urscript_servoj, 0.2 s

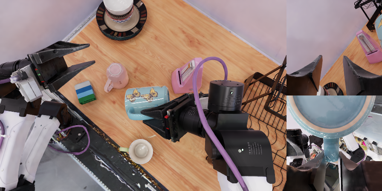R joints 40 97 101 -65 -43 76, 194 39 296, -16 74 -65, -48 -64 -60, 17. L joints 32 23 25 42 72 0, 200 239 353, 69 -69 22, -41 -63 -66, 36. Camera 132 2 763, 19 17 -97, 65 -76 0
servoj([0.6996, 1.6994, 1.7668, -1.1291, -0.7461, 1.3345]) # right
rq_move(203) # right
servoj([0.5527, 0.3947, 0.4365, 0.7373, 1.2510, 0.0024]) # left
rq_move(147) # left

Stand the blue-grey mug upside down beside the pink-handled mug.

servoj([0.7941, 1.7338, 1.7944, -1.1169, -0.4873, 1.2668]) # right
rq_move(255) # right
servoj([0.5533, 0.3980, 0.4164, 0.6282, 1.2485, 0.0391]) # left
rq_move(149) # left
